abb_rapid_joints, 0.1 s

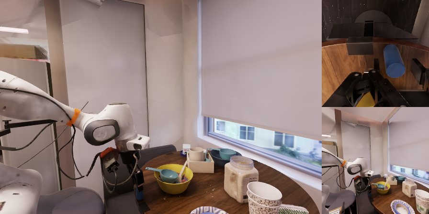R joints 2 -40 2 -160 0 131 1, 371 27 59, 19 1 -98, -6 100 0, 52. Camera 203 -564 437, 42 90 -10, 90 -43 -2
MoveAbsJ [2.4,-39.7,2.0,-159.8,0.1,131.1,1.4], vmax, fine, tool0;
g_MoveTo 51.6;

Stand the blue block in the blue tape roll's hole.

MoveAbsJ [2.4,-38.2,1.9,-160.5,0.1,134.2,1.0], vmax, fine, tool0;
g_MoveTo 51.7;
